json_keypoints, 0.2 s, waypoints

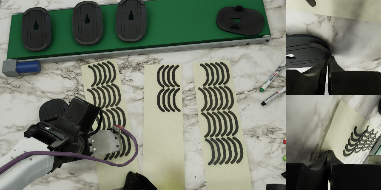R 129 116 14, 35 60 -72, 49 54 69, 0. L 206 286 22, 27 14 -95, -93 -20 -30, 5. Camera 4 0 852, 38 10 -92, 4 -99 -9
{"right": {"points": [86.5, 43.4, 100.3, 123.7, 110.2, 7.3, 133.4, 121.0, 21.0]}, "left": {"points": [173.2, 269.2, 136.0, 194.2, 283.9, 18.1, 217.4, 288.9, 25.5]}}

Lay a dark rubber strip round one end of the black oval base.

{"right": {"points": [85.3, 39.5, 94.2, 119.8, 103.2, -2.1, 129.8, 114.4, 11.1]}, "left": {"points": [175.5, 269.4, 134.6, 199.7, 284.5, 17.6, 218.3, 288.3, 23.6]}}
